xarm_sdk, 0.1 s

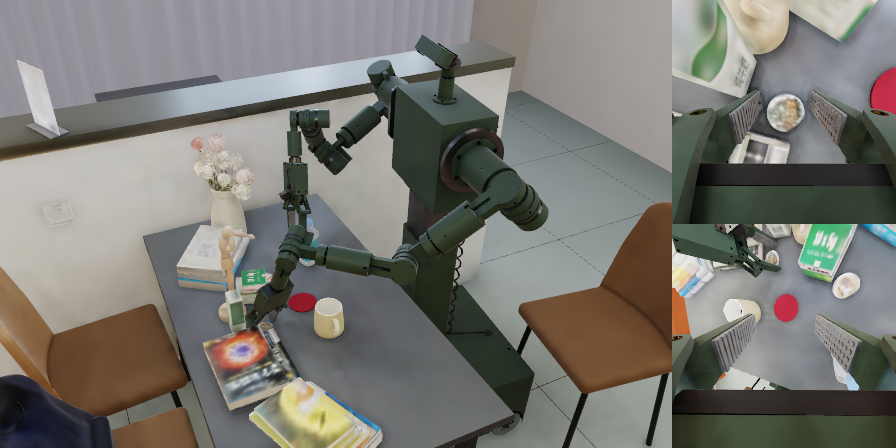R 450 -25 209, 12 40 -91, 16 -91 -38, 70. L 610 119 15, 15 -38 -91, -93 -36 0, 60. Camera 872 1471 1302, -28 -78 -56, -94 34 0
right.set_servo_cartesian([450.4, -25.1, 209.0, -157.5, -10.2, 5.8])
right.set_gripper_position(701)
left.set_servo_cartesian([610.2, 118.9, 15.3, -179.9, -24.3, -69.2])
left.set_gripper_position(598)

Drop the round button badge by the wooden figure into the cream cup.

right.set_servo_cartesian([450.2, -24.8, 209.2, -157.6, -10.1, 5.8])
right.set_gripper_position(722)
left.set_servo_cartesian([610.3, 118.9, 14.3, -179.8, -24.3, -69.3])
left.set_gripper_position(553)
